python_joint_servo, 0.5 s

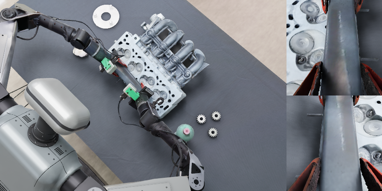R joints 19 139 -53 -54 -47 6, 420 -38 125, 39 66 -64, 89 -11 43, 50. L joints -20 134 -65 14 31 41, 436 84 125, 21 -75 -62, -90 10 -43, 50. Camera 153 -307 1424, 20 18 -96, 69 -73 1
right.servo_j([0.325, 2.431, -0.923, -0.948, -0.817, 0.104])
right.gripper.move(0.050)
left.servo_j([-0.357, 2.332, -1.140, 0.252, 0.534, 0.721])
left.gripper.move(0.050)

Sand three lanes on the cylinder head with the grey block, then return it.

right.servo_j([0.315, 2.328, -0.892, -0.908, -0.777, 0.048])
right.gripper.move(0.008)
left.servo_j([-0.351, 2.411, -1.134, 0.378, 0.576, 0.585])
left.gripper.move(0.007)
